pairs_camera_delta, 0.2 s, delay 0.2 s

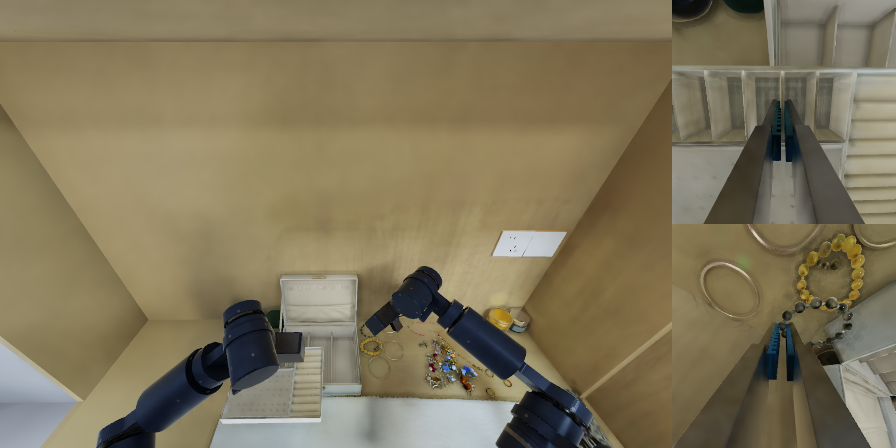R 131 323 745, -25 64 72, -76 34 -56, 6. L -154 363 602, 0 69 72, 100 -1 1, 3. Base. Camera 716, 0 -85 -52

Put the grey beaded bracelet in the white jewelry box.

R: position x=+12 y=-19 z=-39 rotation rx=-0.4 ry=-11.8 rz=-7.8 grip=-6 | L: position x=+0 y=+0 z=+0 grip=-3 | base forward=+0 left=+0 turn_left=+0.0
